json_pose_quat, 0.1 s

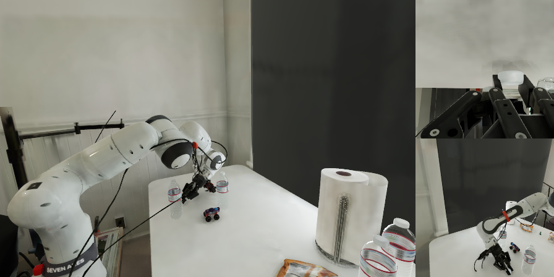R 399 294 22, -80 -11 -59, 13 -99 0, 28. Camera 228 -561 533, 37 91 -19, 92 -38 -5
{"arm": {"position": [0.399, 0.294, 0.022], "rotation": [0.033, 0.890, 0.059, -0.451], "gripper": 0.028}}

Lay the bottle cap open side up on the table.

{"arm": {"position": [0.396, 0.288, 0.091], "rotation": [0.020, 0.888, 0.036, -0.457], "gripper": 0.000}}
